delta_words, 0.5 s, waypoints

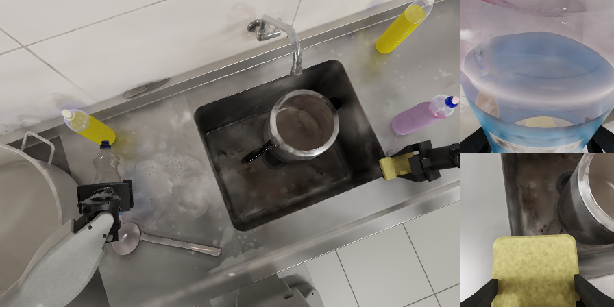R 476 851 100, -56 82 -8, -22 -5 97, 53. L -307 771 26, -34 91 24, -94 -32 -12, 71. Camera 1197, 0 99 16, 100 0 0

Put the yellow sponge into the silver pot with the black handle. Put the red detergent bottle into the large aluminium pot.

R left 148 down 16 away 46 tipaway 7 cw 2 tipright 4 close 11 L left 28 up 128 away 7 tipaway 8 ccw 17 tipright 7 close 15
